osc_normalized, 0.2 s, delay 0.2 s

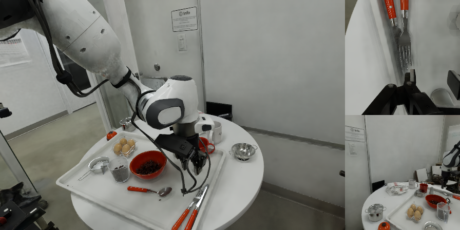R 585 -234 101, -1 0 -100, 13 99 0, 46. Camera 133 -518 585, 73 53 -43, 53 -84 -13

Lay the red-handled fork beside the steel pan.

[-0.164, -0.038, -0.029, 0.000, 0.000, 0.007, 0.37]
